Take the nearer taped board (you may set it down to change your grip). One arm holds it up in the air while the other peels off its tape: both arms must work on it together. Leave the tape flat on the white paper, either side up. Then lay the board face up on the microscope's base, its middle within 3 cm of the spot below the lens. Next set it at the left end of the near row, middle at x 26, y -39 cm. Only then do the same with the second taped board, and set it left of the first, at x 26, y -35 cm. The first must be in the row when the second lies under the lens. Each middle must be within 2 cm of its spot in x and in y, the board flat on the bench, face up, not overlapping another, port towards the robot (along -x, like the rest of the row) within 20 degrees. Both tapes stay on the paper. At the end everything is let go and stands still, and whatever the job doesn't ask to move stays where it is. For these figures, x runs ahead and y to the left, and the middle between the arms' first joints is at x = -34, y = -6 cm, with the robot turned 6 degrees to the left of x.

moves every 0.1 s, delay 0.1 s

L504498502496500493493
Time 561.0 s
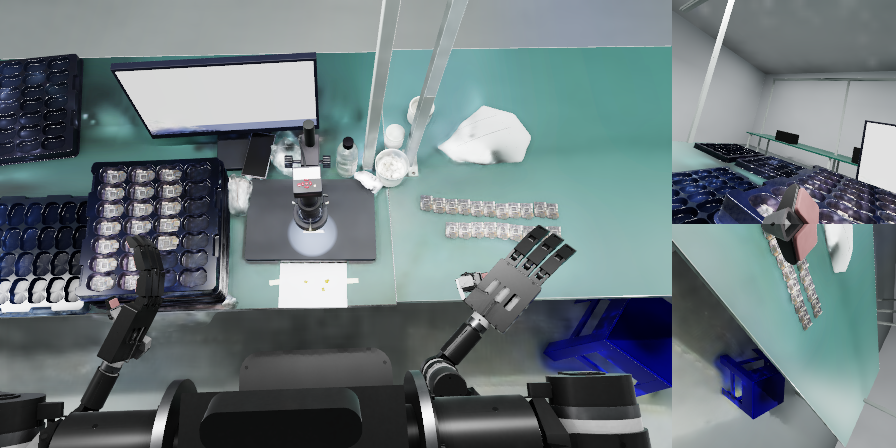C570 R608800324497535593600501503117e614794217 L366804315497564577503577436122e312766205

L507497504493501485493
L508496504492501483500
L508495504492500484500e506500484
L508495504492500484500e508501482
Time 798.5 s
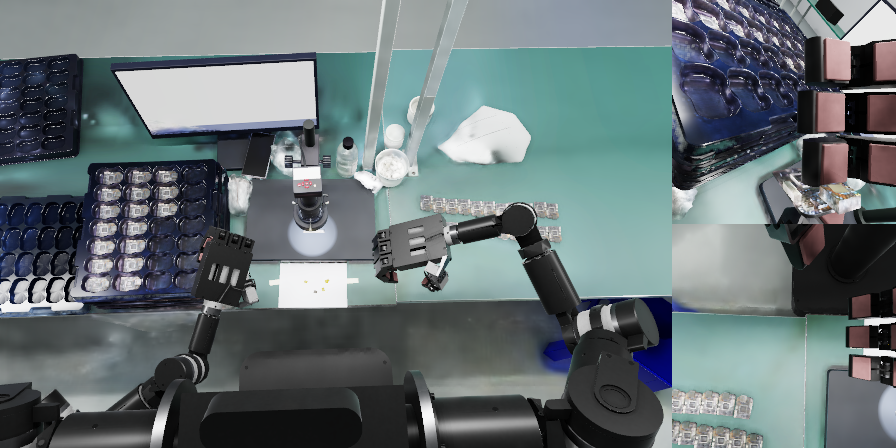C570 R556810325473554420453564560074e641774284 L438812340560563549548521415000e363796227

L505501499501502502500
L505501498501502501500
L505500498
L504500499501502501500
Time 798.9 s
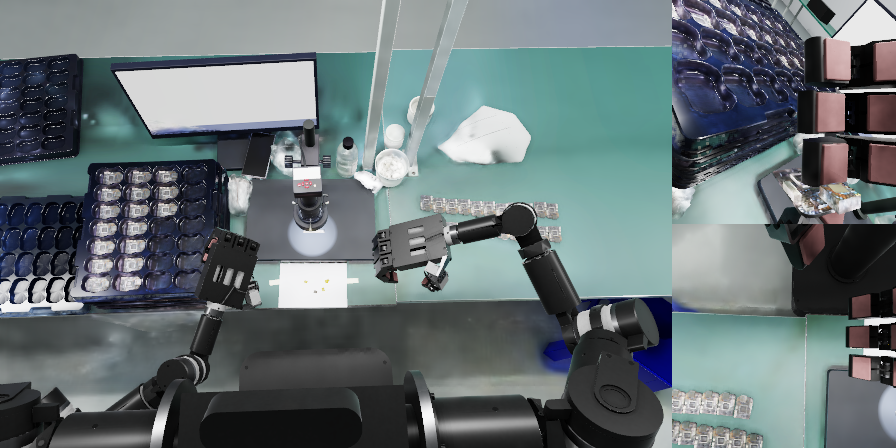C570 R556810325473554420453564560074e641774284 L440812340560564548544523413000e362796228

L503500500
L502500500e503500495
L503500499501501501500e504501494
L503501498
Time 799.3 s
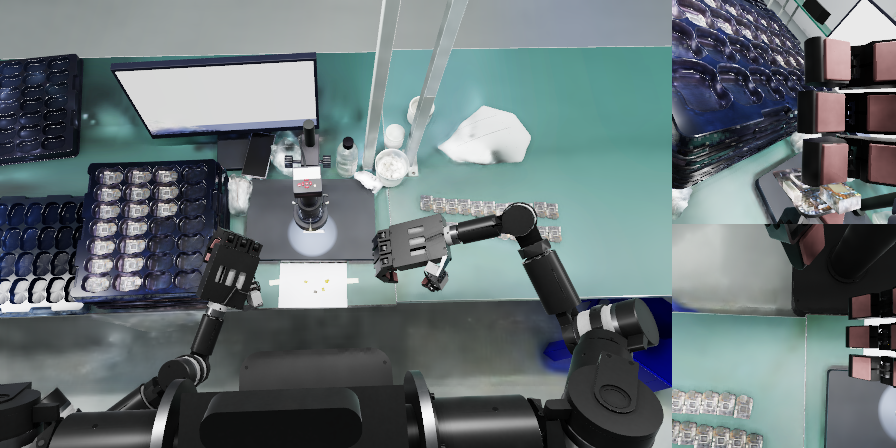C570 R556810325473554420453564560074e641774284 L442812340561564548542525413000e363796227

L503500499
L503500499500501500500
L502500499
L502500500501501501500
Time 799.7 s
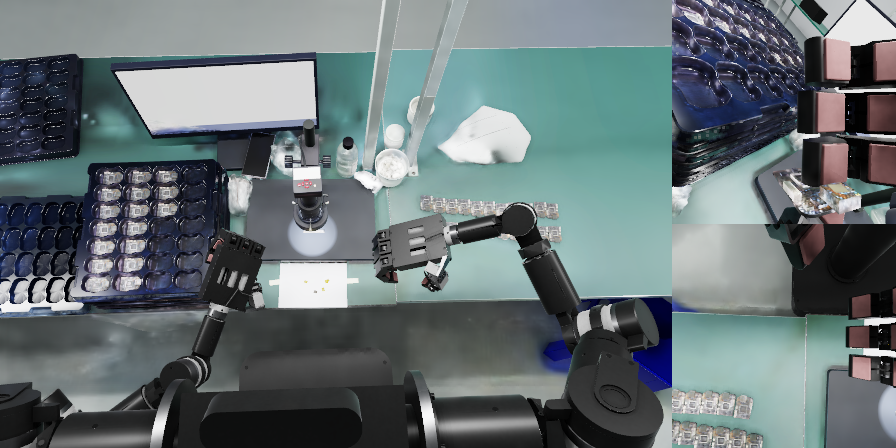C570 R556810325473554420453564560074e641774284 L443812339561564547541525412000e363796227

L502500500
L502500499500501501500
L502500499
L502500500500501500500
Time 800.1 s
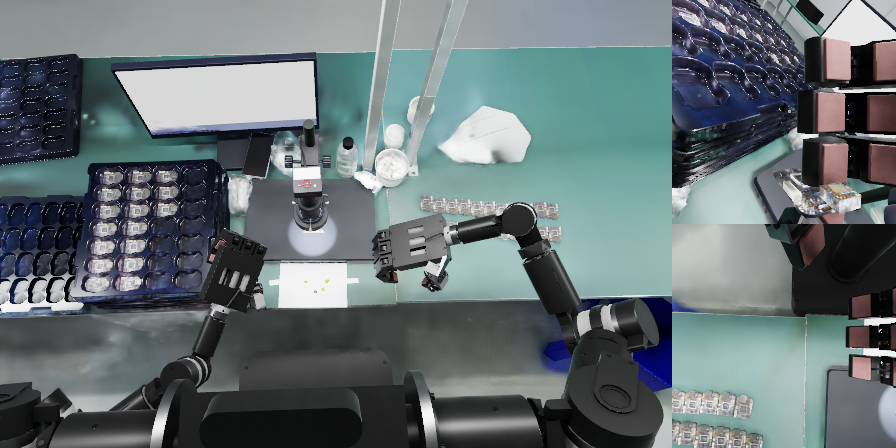C570 R556810325473554420453564560074e641774284 L444812339561564547539527412000e363796227

L502501500
L502501500501501500500e503500494
Le503500494
hold
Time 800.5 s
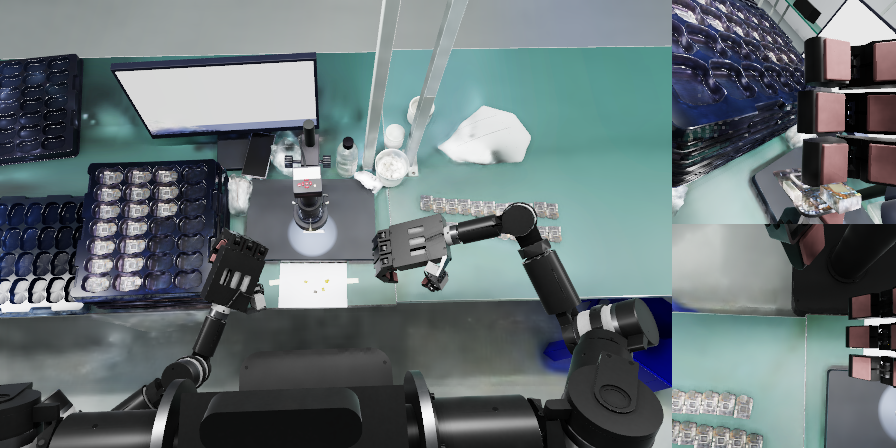C570 R556810325473554420453564560074e641774284 L445812339561564546538527412000e364796226

hold
hold
L502499500501501502500e502500500
L509497503503503505500e506501501
L519496506506506508500e512502504
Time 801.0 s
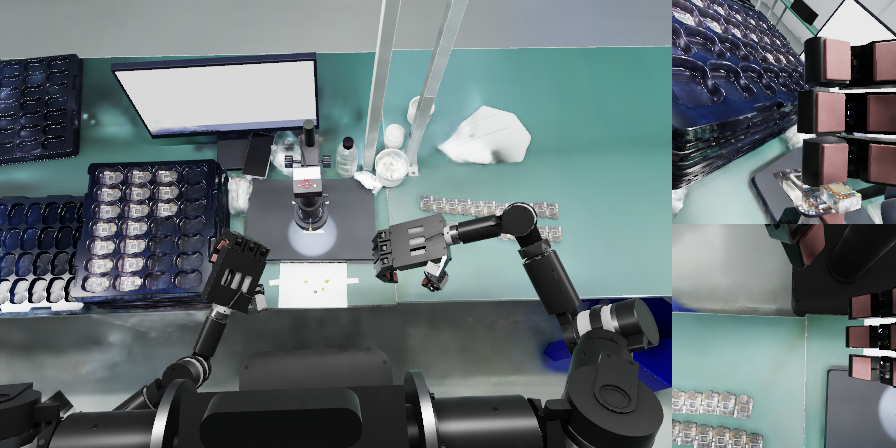C570 R556810325473554420453564560074e641774284 L446812339560565546536530411000e365796226

L528495508509509513500e516502506
L537496508511511518500e521502508
L544499507512513520500e525502510
L548504504512515523500e527501510
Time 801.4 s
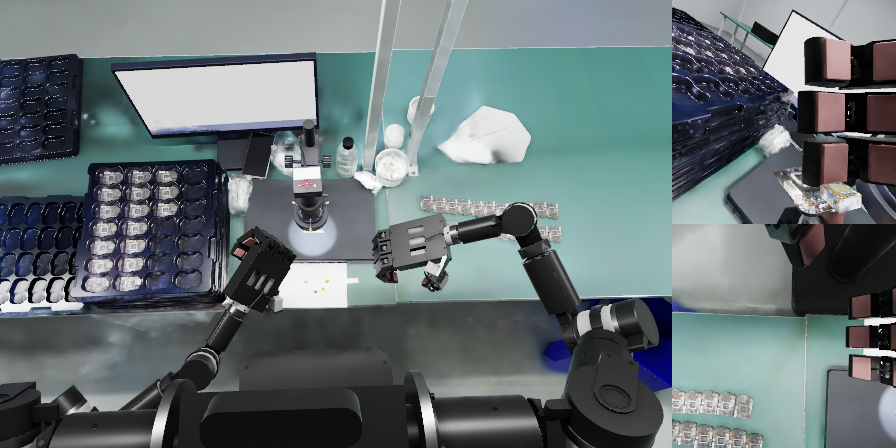C570 R556810325473554420453564560074e641774284 L459810343551572547514548413000e372797229

L552511501513516528500e530500511
L553517498513517530500e532499511
L549524496511517531500e532497510
L545530494510517533500e533496510
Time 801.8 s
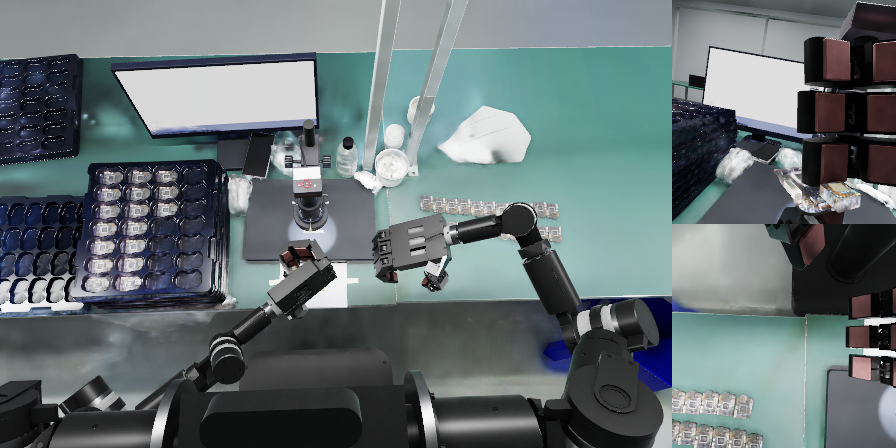C570 R556810325473554420453564560074e641774284 L481817343529581550468558425000e385797234

L538533493510517534500e532495510
L529533493508515532500e530494508
L521533493506513530500e528493507
L514530494506512528500e524493506
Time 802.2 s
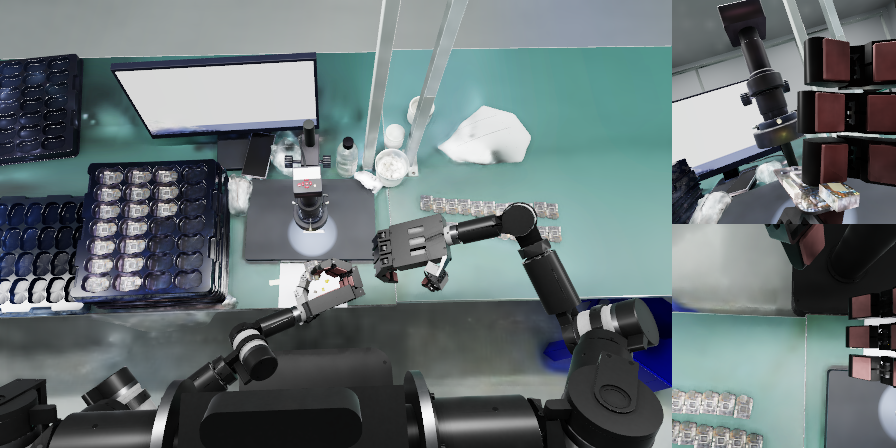C570 R556810325473554420453564560074e641774284 L496832341499582557426537444000e398794238

L507525495505510525500e521494505
L503519496503508520500e517494503
L501513497502506515500e513495502
L500507499502503508500e507497502
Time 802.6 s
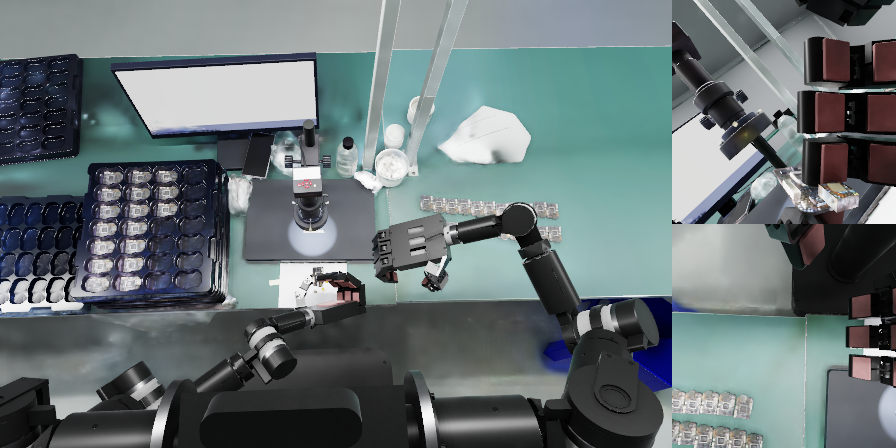C570 R556810325473554420453564560074e641774284 L499843338479576562410510458000e406792240

Le502499501
hold
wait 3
R494501501 L501502501
R488501502 L501504501
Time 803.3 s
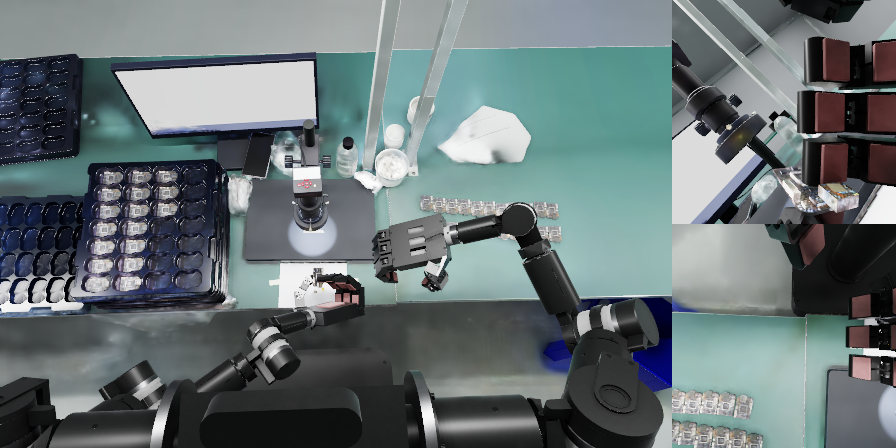C570 R555810325473554420453564560074e640774284 L499844338477574563409506459000e408791241

R486501502 L501504501
R486501502 L501504501
R486501502500499500500 L501504501
R486501502 L501504500
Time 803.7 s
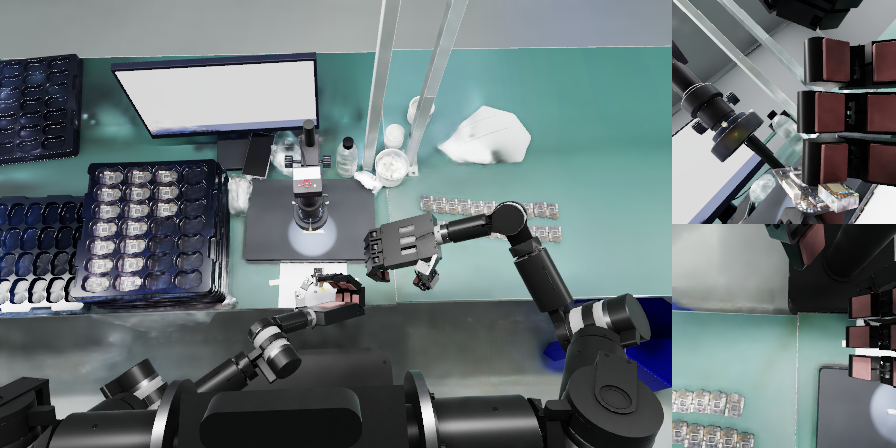C570 R549810326473554420453565560074e637774286 L499846339477574563409506459000e408791242

R486501502 L501504500
R486500502 L501504501
R486500501 L501503501
R486500501 L501502500
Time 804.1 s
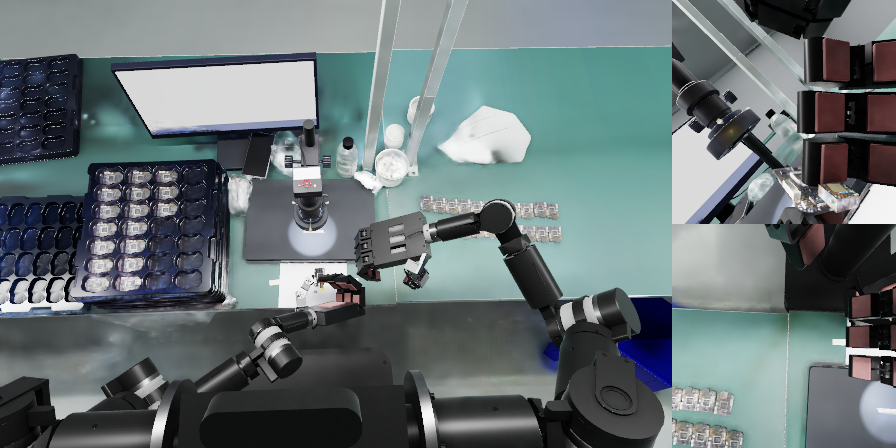C570 R544811326473554420452564560074e632775288 L500847339477574563409506459000e409791242

R486500501 L501502500
R486500501 L501503501
R486500501 L501503501
R486500501 L501502500
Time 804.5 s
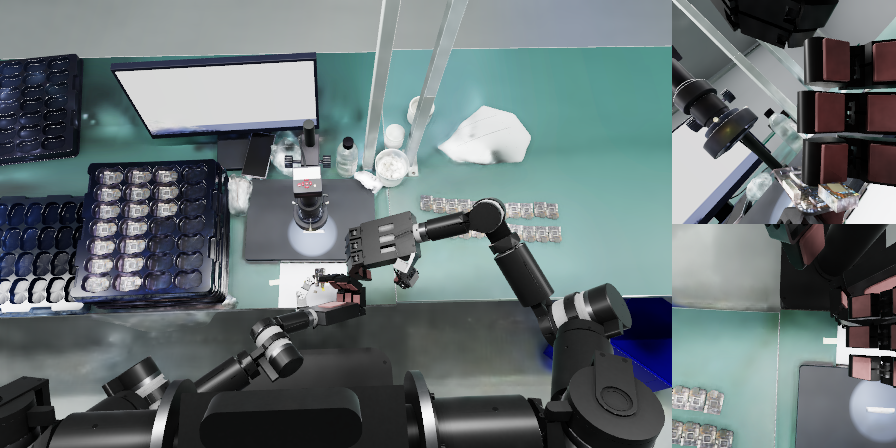C570 R538811327473554420452564560074e628775290 L500849339477574563409506459000e409791243

R487500502 L500502500
R487500501 L500502500
R486501501e485503502 L500502501
R486501501e484503502 L501502501
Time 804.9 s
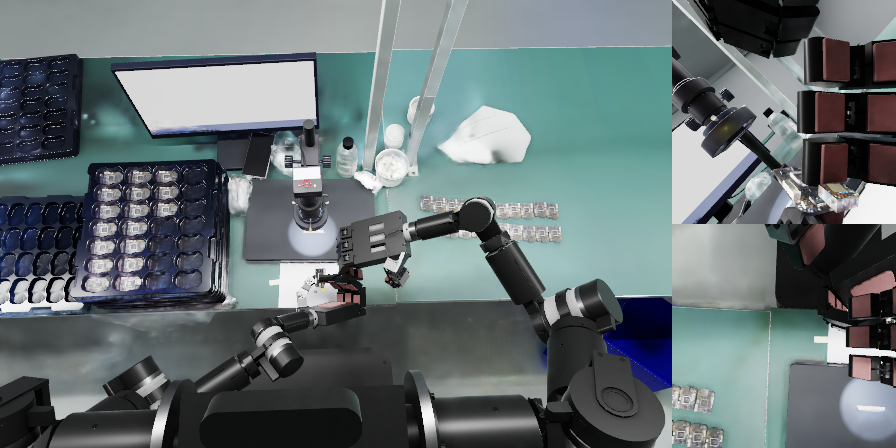C570 R532811327473554420452564560074e624775292 L500849340477574563409506459000e410790243

R485500500
R486501501 L500501500
R486501501 L500502500
R485501501
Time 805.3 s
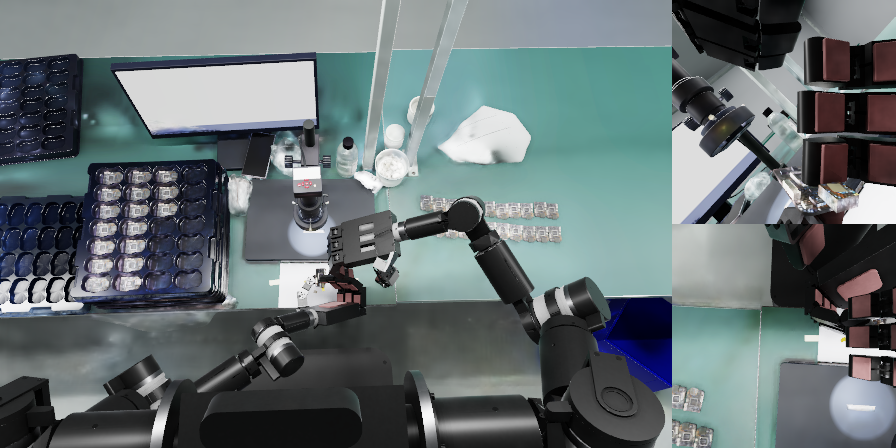C570 R526811328473554420452564560074e619776293 L500850340477574563409506459000e410790243

R488500501 L501501500
R490502500
R488505500 L500501500
R486505500
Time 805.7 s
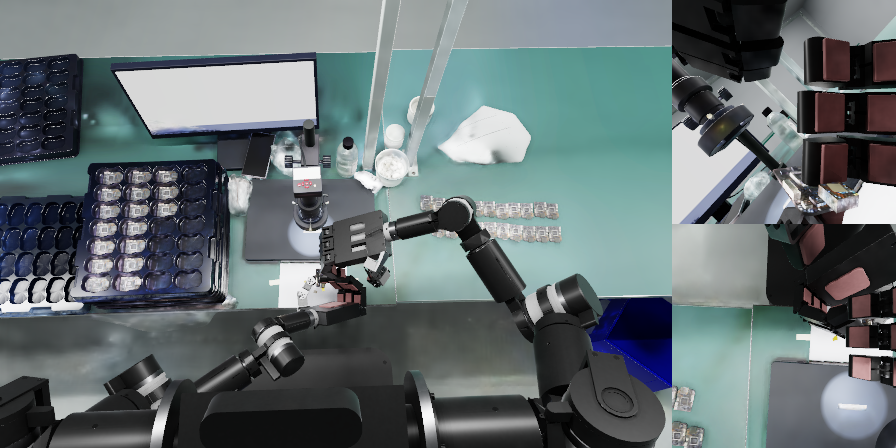C570 R521812328473554420452564560074e615776294 L500851340477574563409506459000e410790243

R487505500
R487505500e485503499 L500501500
R487505500e484503499
R486504499 L501501500
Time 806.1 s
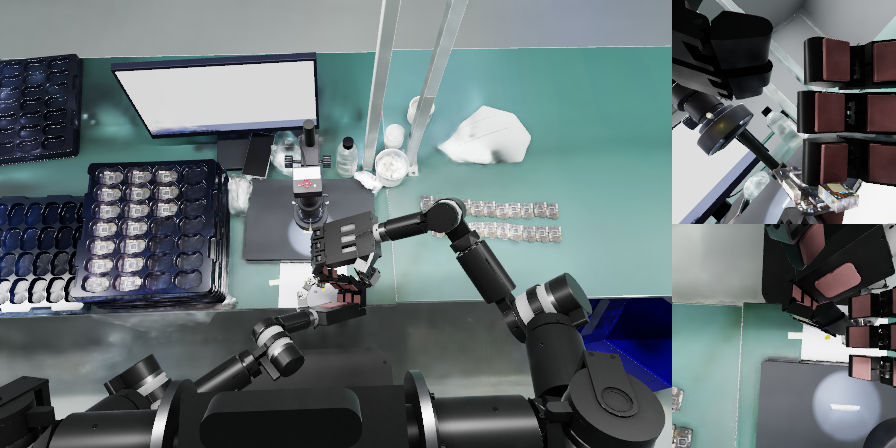C570 R515815328474554420452564560074e610777294 L500851340477574563409506459000e410790243

R490503499
R491505499
R489507500
R488507499
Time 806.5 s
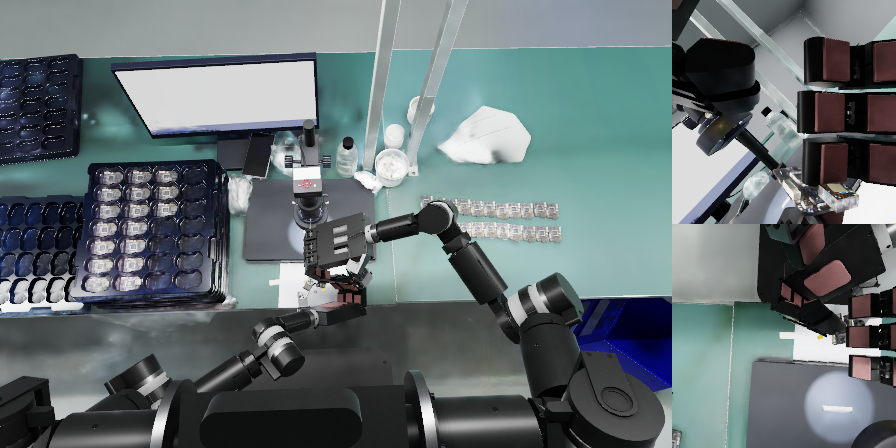C570 R511817328473554420452564560074e606777293 L501851340477574563409506459000e410790244

R488507499
R488507499
R487507499
R489507499
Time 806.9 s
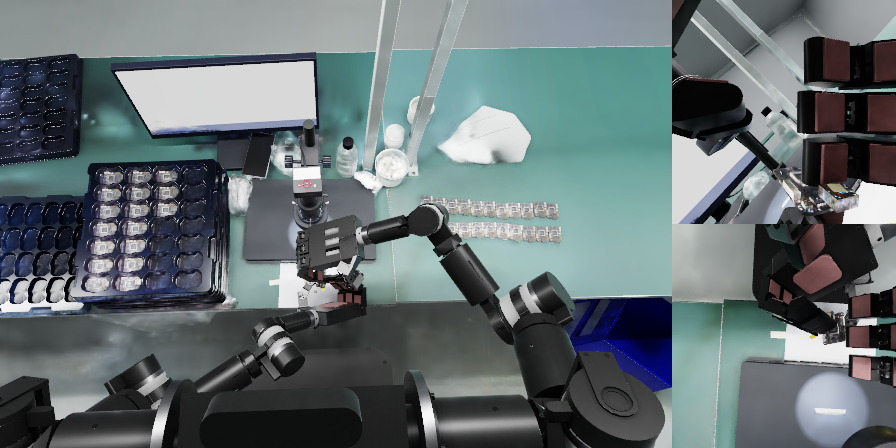C570 R506820328473554420452564560074e602777293 L501851340477574563409506459000e410790244

R489507500
R489507500
R488507500
R488508501e484500498
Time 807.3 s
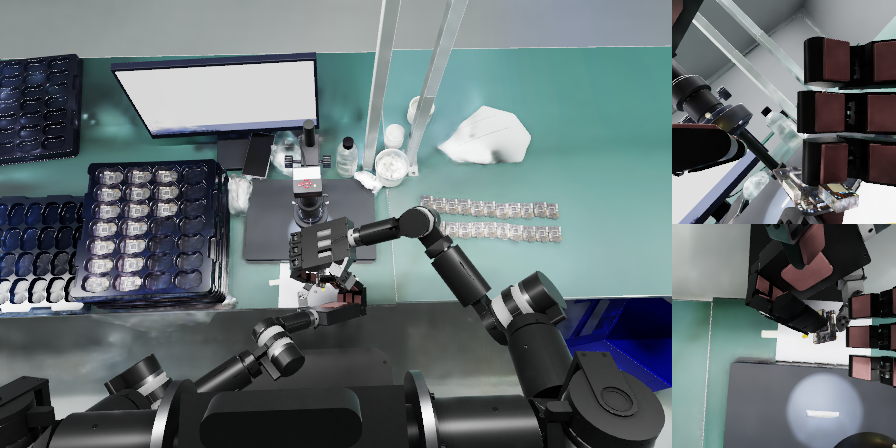C570 R501823327473554420452564560074e597778293 L501851340477574563409506459000e410790244

R488507501e483500498
R487507500
R491505500
R491505500
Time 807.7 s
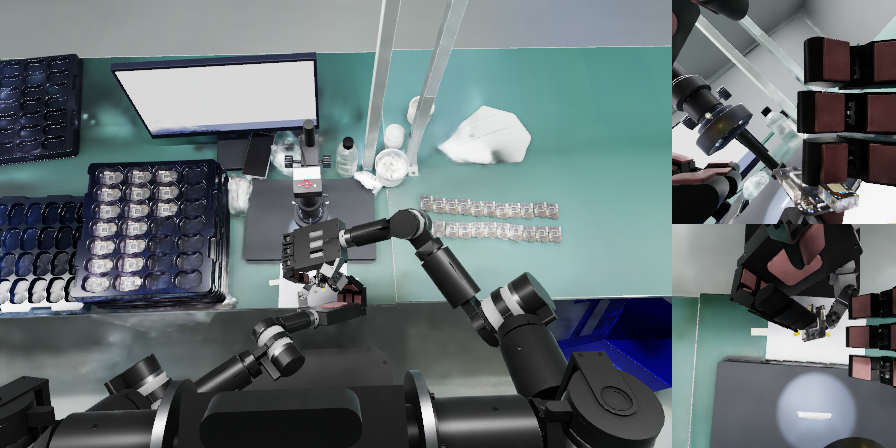C570 R496826328473554420452564560074e592778292 L501851340477574563409506459000e410790244

R489507501
R488508500
R489508500
R489508501
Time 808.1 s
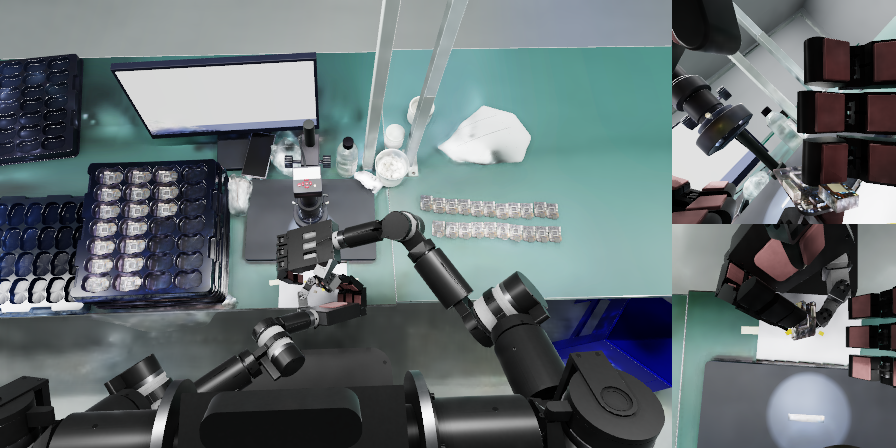C570 R492829328473554420452564560074e587777291 L501851340477574563409506459000e410790244

R488508501
R490506500
R493508500
R493511500
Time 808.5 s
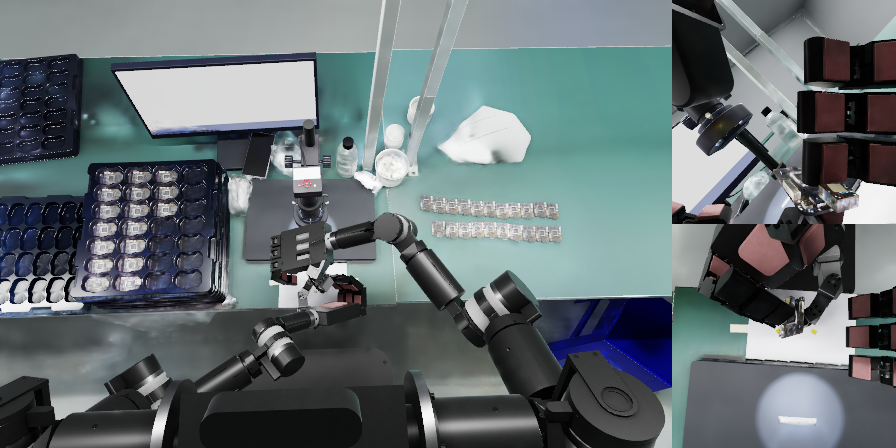C570 R488833329473554420452564560074e583776291 L501851340477574563409506459000e410790244

R493511500
R493512500
R493511500
R494510499
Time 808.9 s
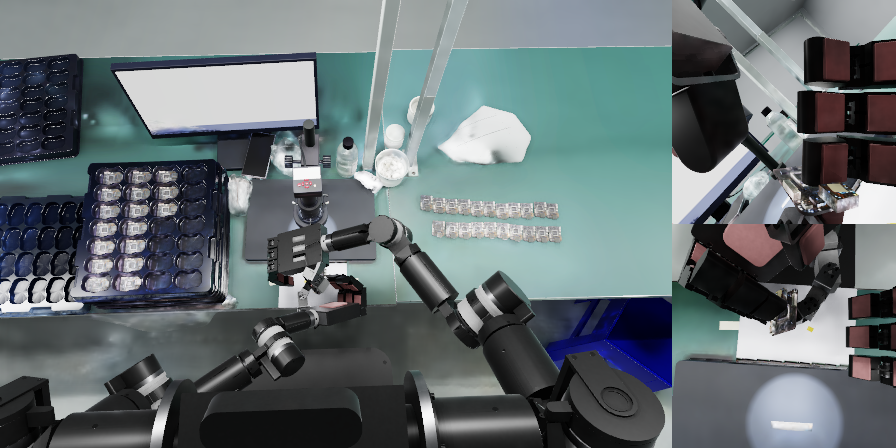C570 R485838329473554420452564560074e579776290 L501851340477574563409506459000e410790244

R498509499
R502508499
R504508499
R503508499
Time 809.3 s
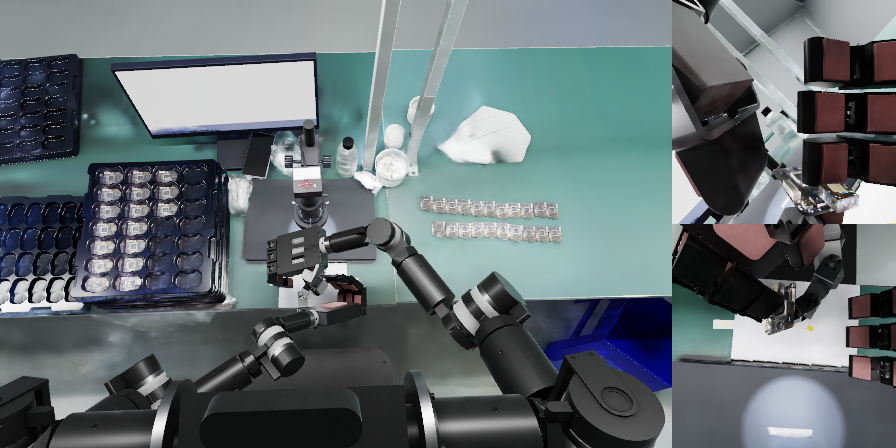C570 R484842329474554420452564560074e577776290 L501851340477574563409506459000e410790244

R503507499
R503506499
R502504500
R502503499
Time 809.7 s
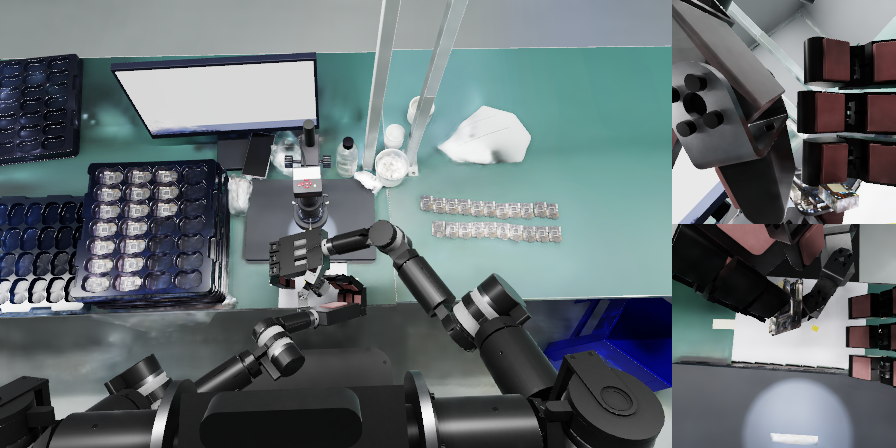C570 R486844329474554420452564560074e577776289 L501851340477574563409506459000e410790244

R502503498
R502504499
R503504499
R502503498
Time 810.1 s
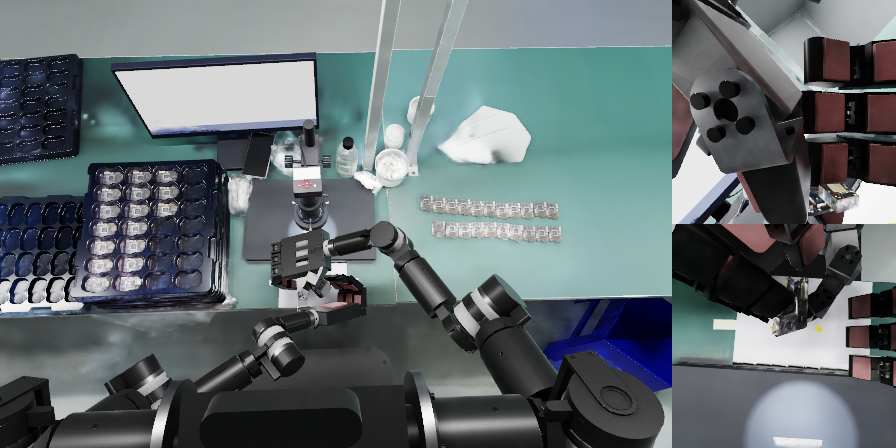C570 R487846328474554420452564560074e577777288 L501851340477574563409506459000e410790244

R502502499
R502502499
R502502499
R501502499
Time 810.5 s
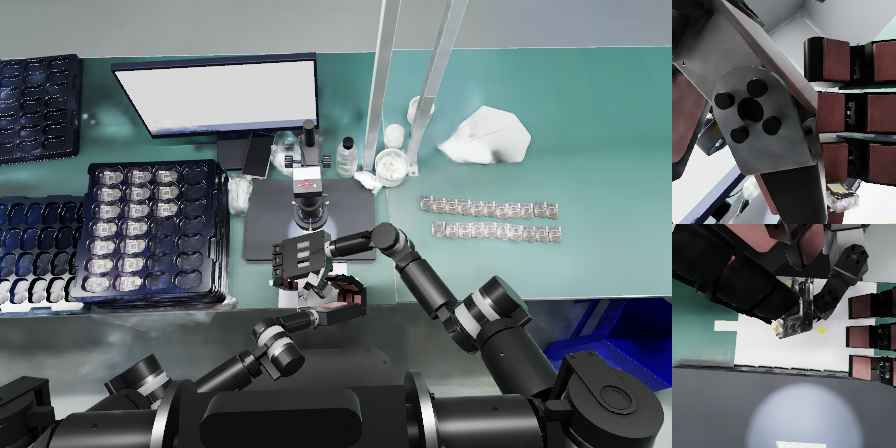C570 R488847328474554420452564560074e578777288 L501851340477574563409506459000e410790244

R501502499
R501501499
R501501499
R501502499
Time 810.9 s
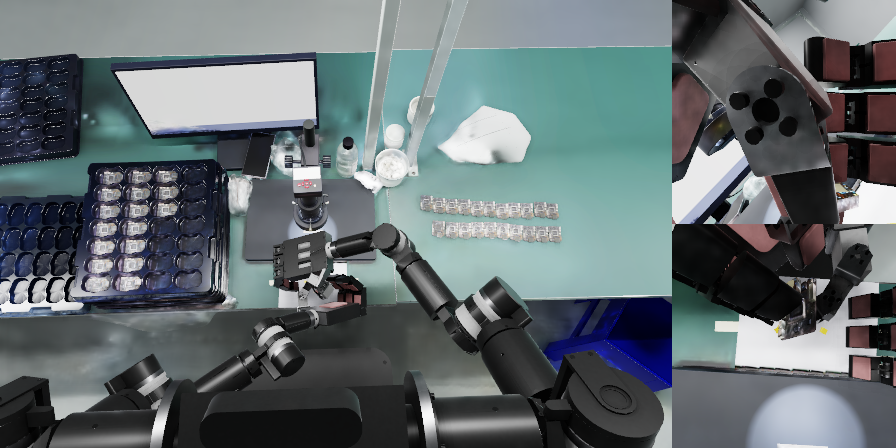C570 R488847327474554420452564560074e578778287 L501851340477574563409506459000e410790244

R502502499
R502502499
R501502499
R501502499
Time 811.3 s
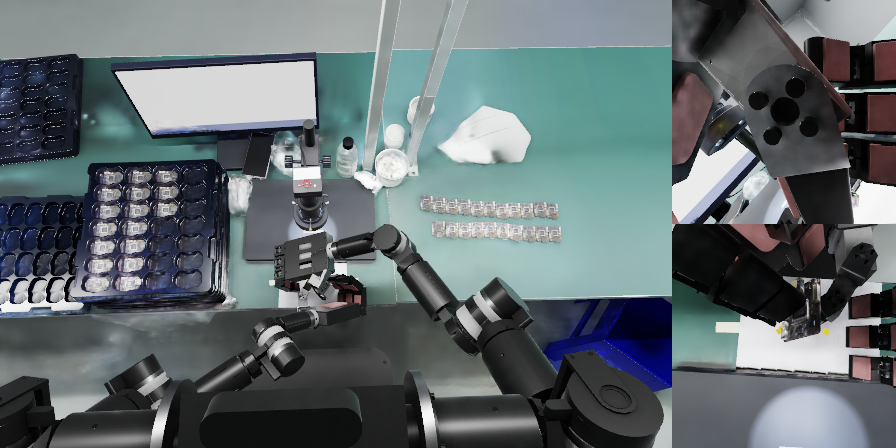C570 R489848327474554420452564560074e579778287 L501851340477574563409506459000e410790244

R501502499
R501501499
hold
hold
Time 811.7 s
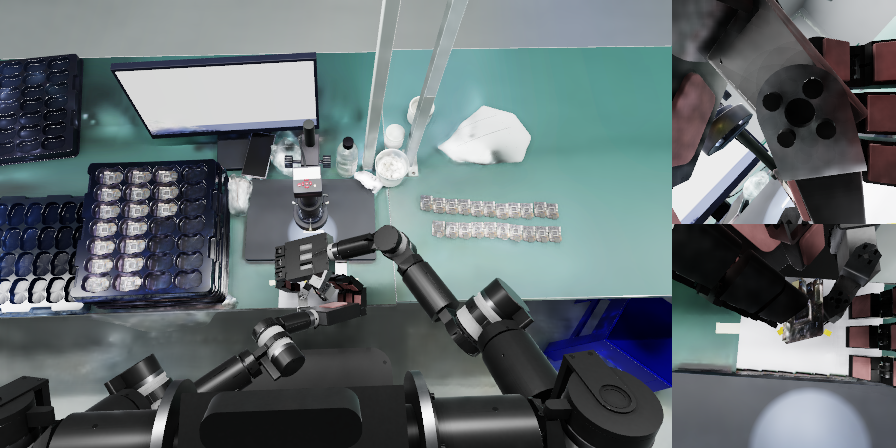C570 R489849327473554420452564560074e579778287 L501851340477574563409506459000e410790244

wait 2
R501502499
R501503499
R501503499
R501502499
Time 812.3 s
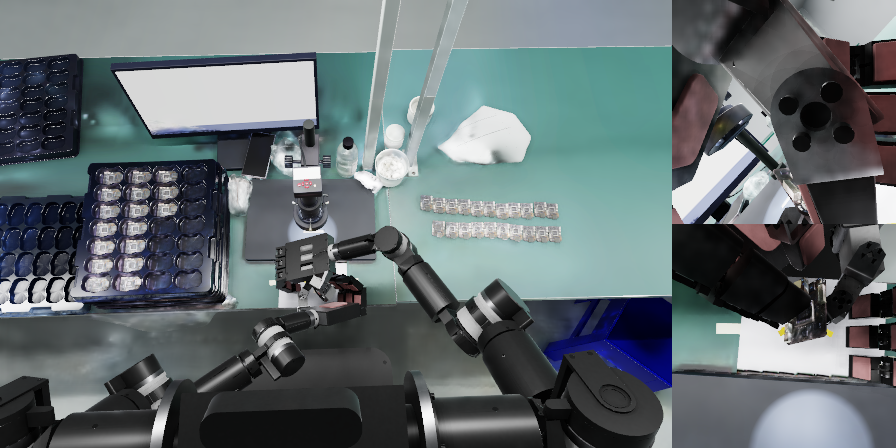C570 R490849326474554420452564560074e579779286 L501851340477574563409506459000e410790244

R501502499
R501502500
R501503500
R501503500
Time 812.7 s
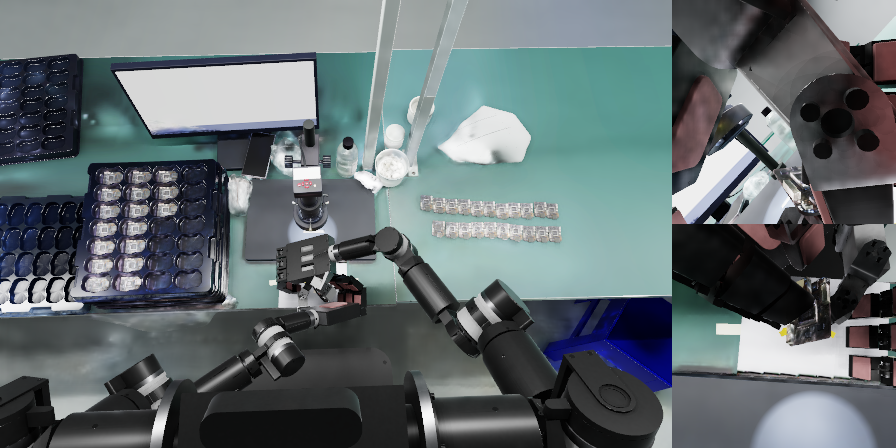C570 R490851326474554420452564560074e579779286 L501851340477574563409506459000e410790244

hold
R500502500
R500502500
R500502499
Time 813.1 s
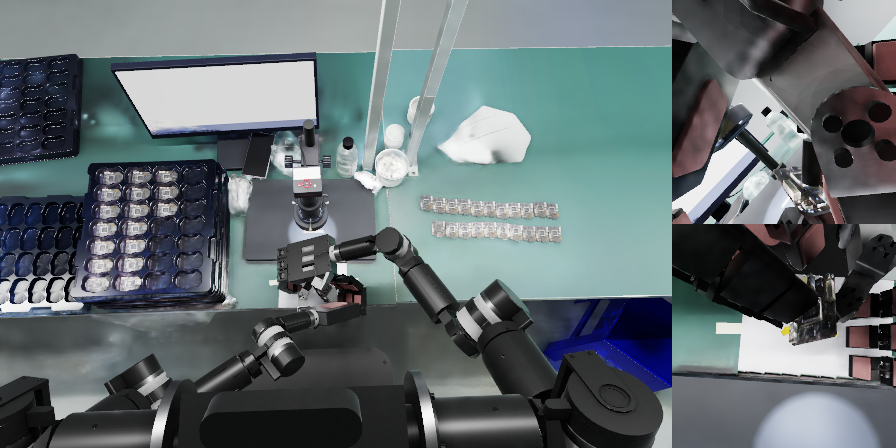C570 R490852326474554420452564560074e579779286 L501851340477574563409506459000e410790244

hold
R499501500
R499502501
hold
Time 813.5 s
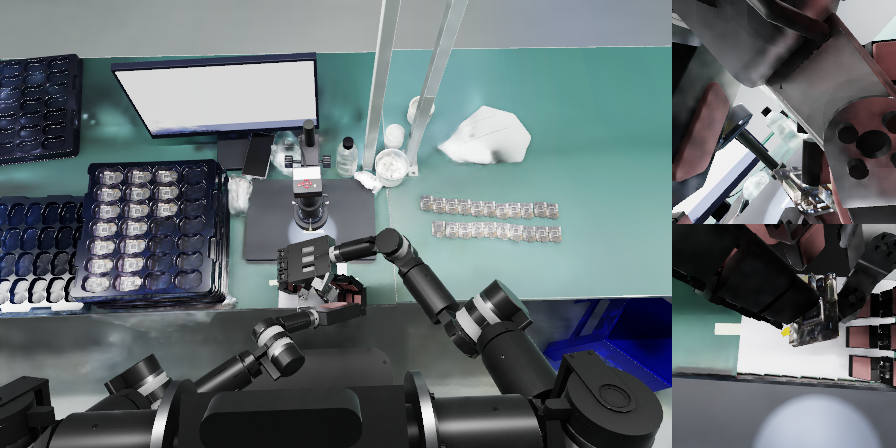C570 R490852326474554420452565560074e579779286 L501851340477574563409506459000e410790244

hold
hold
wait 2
R499499501
R499499502
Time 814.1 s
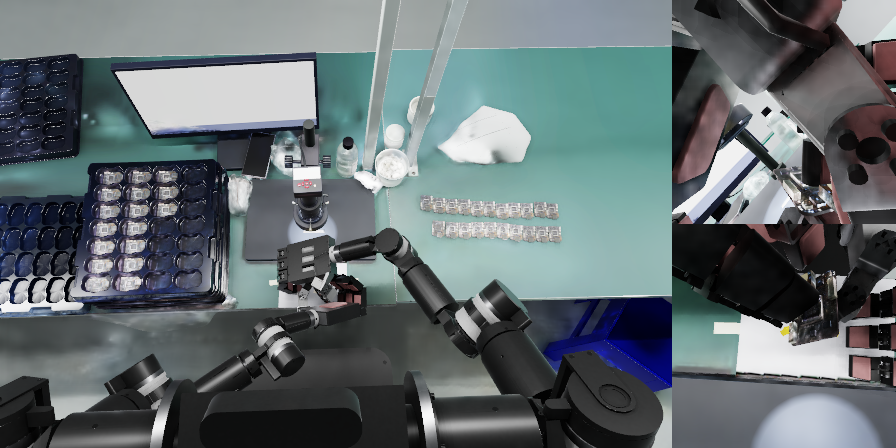C570 R490853326474554420452565560074e578779286 L501851340477574563409506459000e410790244

hold
R499500501
R499499501
R500499502
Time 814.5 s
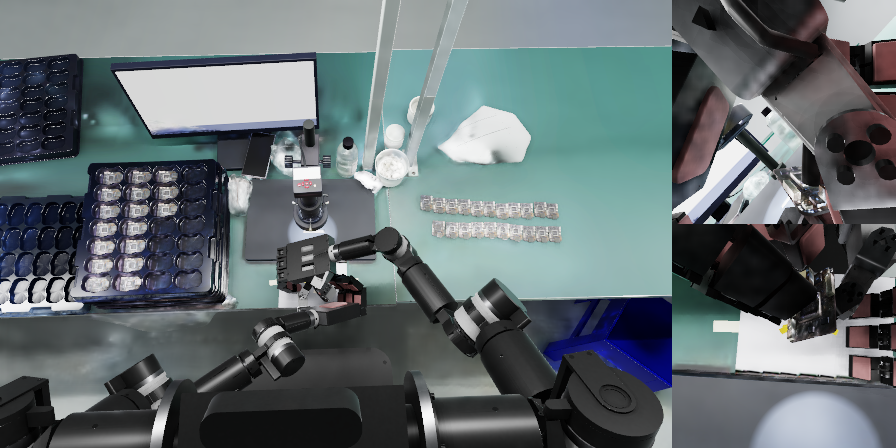C570 R490852327473554420452564560074e578778286 L501851340477574563409506459000e410790244

R500500502
R500499502
R500499502
hold
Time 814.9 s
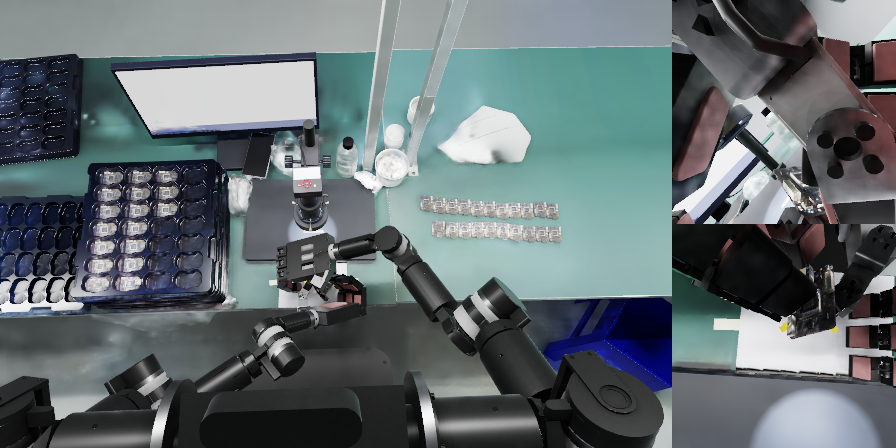C570 R490852328474554420452564560074e577778287 L501851340477574563409506459000e410790244

R500499501
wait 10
R500499501
R501499501
hold
R501499500
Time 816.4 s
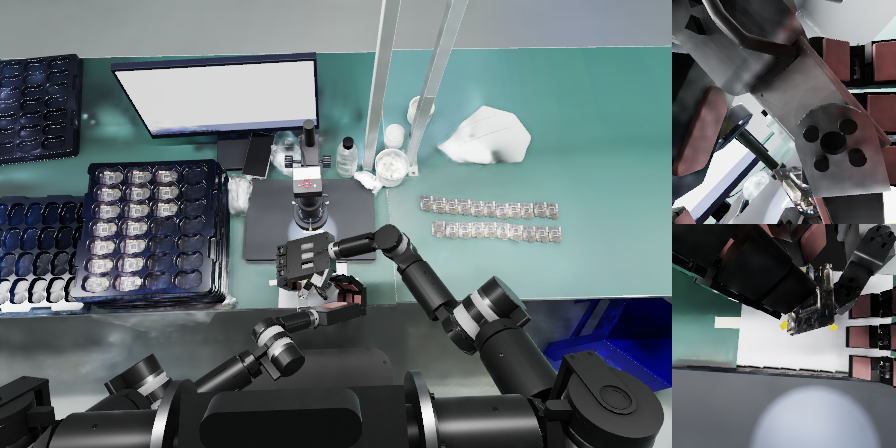C570 R490852328474554420452564560074e577777287 L501851340477574563409506459000e410790244

R502498499
R503498499
R503499500
R502499501
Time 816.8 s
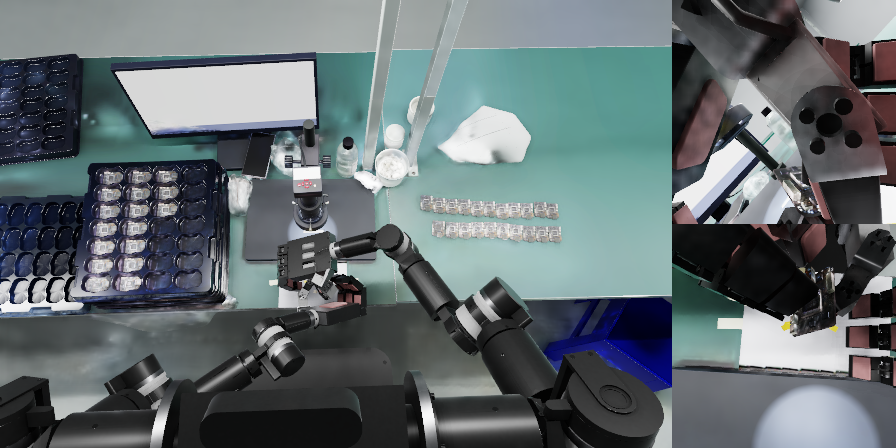C570 R491851328473554420452564560074e579778287 L501851340477574563409506459000e410790244

R502499501
R502499500
hold
hold
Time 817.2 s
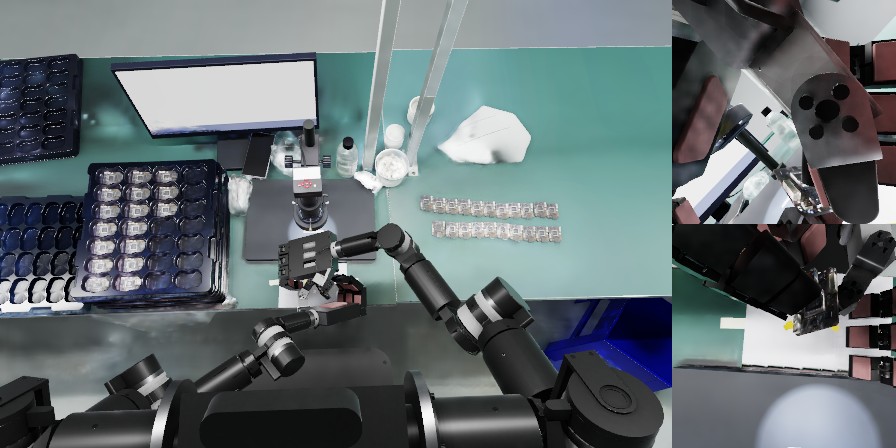C570 R491850328473554420452564560074e579778287 L501851340477574563409506459000e410790244

hold
hold
R499498500
R498497499
R496497498
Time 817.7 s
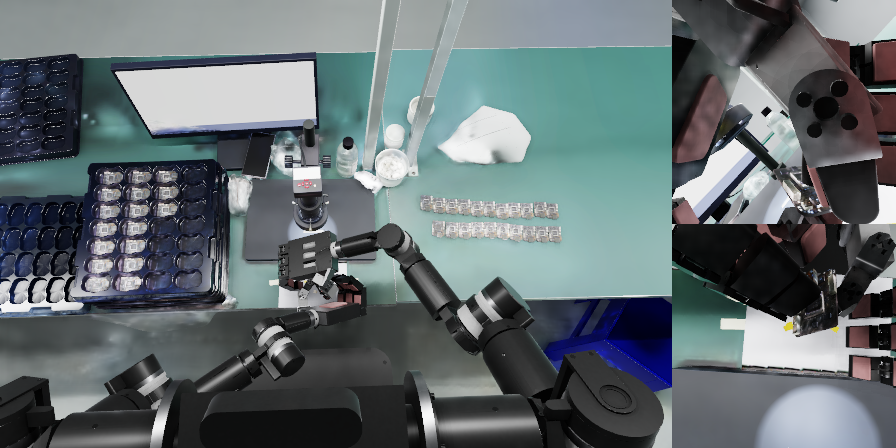C570 R491850328473554420452564560074e579778287 L501851340477574563409506459000e410790244

R495496498
R494495498
R493496499
R492494499
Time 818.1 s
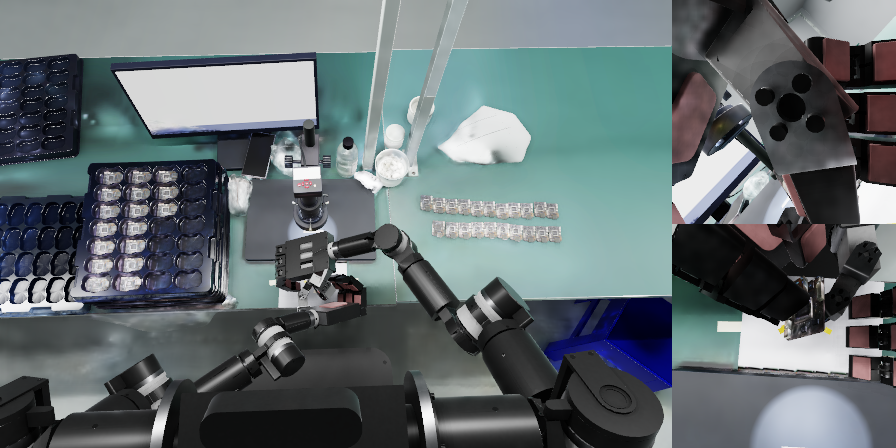C570 R489848327473554420452565560074e579778287 L501851340477574563409506459000e410790244

R492491500
R492490501
R491490502
R495494502
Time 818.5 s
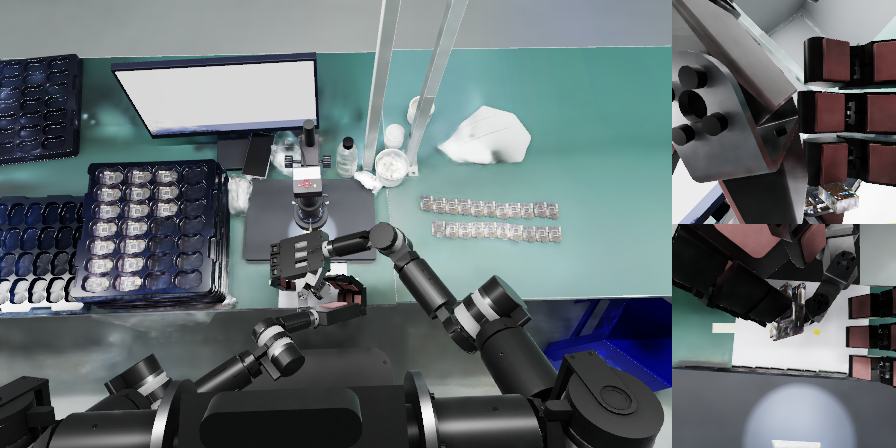C570 R486844327473554420452565560074e577777288 L501851340477574563409506459000e410790244

R498498501
hold
hold
R499494502 L499500500
R497488503
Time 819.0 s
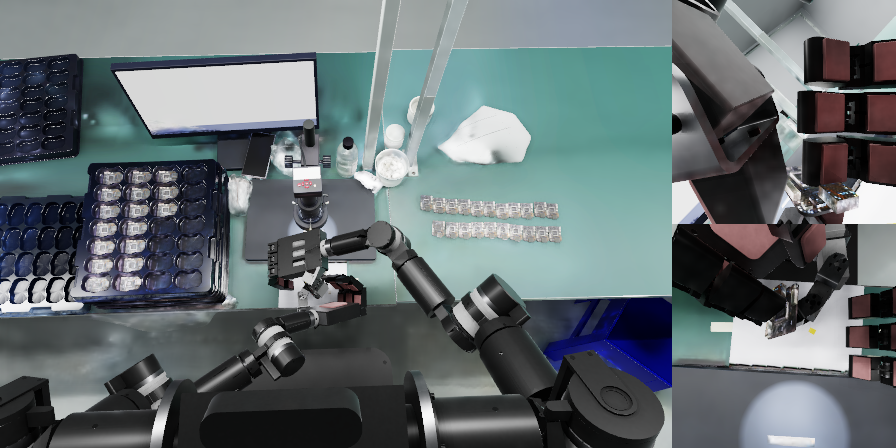C570 R485843328473554420452565560074e577776289 L501851340477574564409506459000e410790244

R497487504 L499500501499500500500
R498491503 L500500500
R502491502
R506489500
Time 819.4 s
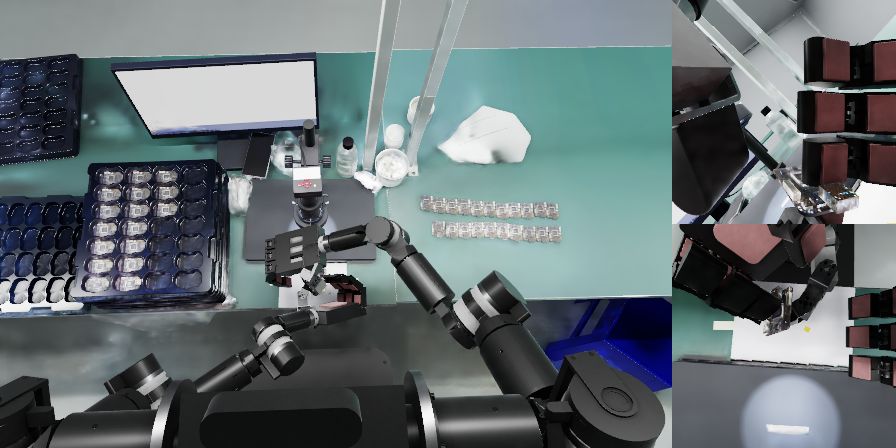C570 R484838329473554420452565560074e577775290 L501851340477574563409506459000e410790244

R508489500
R508489500
R507488500
R507489500
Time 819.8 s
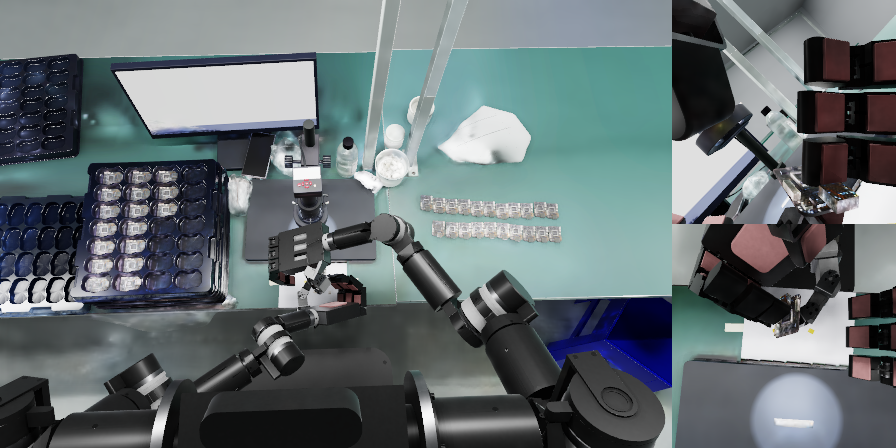C570 R487833328473554420452565560074e582776291 L501851340477574563409506459000e410790244

R509491500
R510492500
R511492499
R511492499
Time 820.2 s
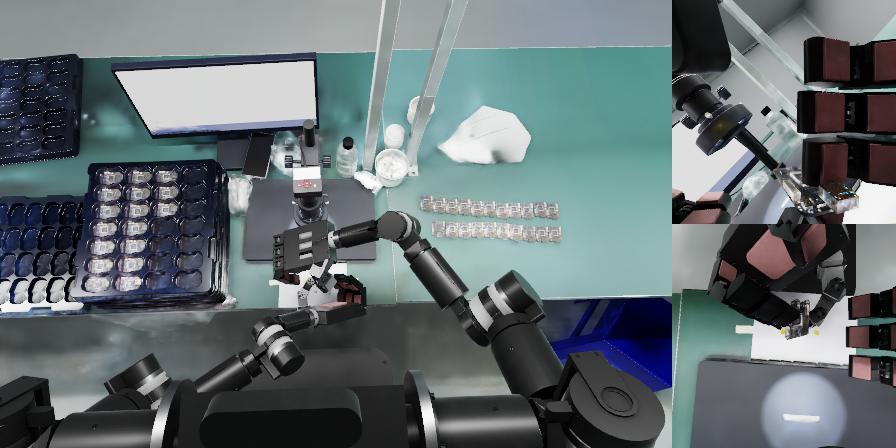C570 R490829328474554420452565560074e586777292 L501851340477574563409506459000e410790244

R511492499
R511492499 Le504499497
R510493500 Le504499497
R510493500
